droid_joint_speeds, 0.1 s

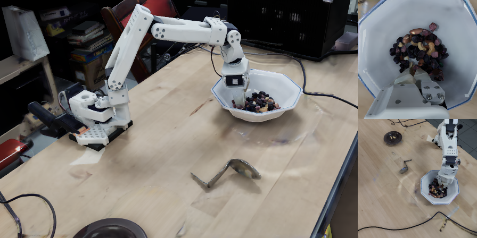R joints -48 34 -17 64 -118, 186 198 18, 12 13 -98, 30 -95 -9, 14. Camera 464 -387 430, -49 66 -57, 83 56 -7

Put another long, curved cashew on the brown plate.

[-0.02, 0.04, -0.12, 0.08, -0.03, 0.88]
